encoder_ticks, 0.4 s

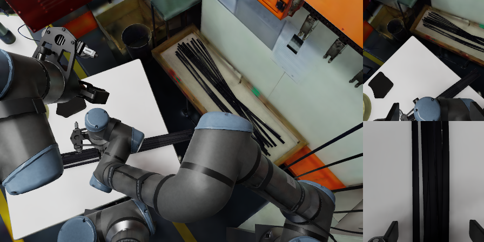R joints -18 -138 -84 -36 98 -34, 321 389 580, -7 25 -97, 96 28 0, 87. L joints -67 -52 -106 -87 80 41, 353 269 1076, 45 1 -89, -30 -94 -16, 88. Camera 75 -6 1607, 36 7 -93, 8 -100 -4
1844,476,1095,1643,3167,1666,87,1290,1454,839,1063,2963,2513,88

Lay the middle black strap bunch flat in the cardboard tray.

1845,473,1098,1642,3166,1668,88,1290,1454,839,1063,2963,2513,88
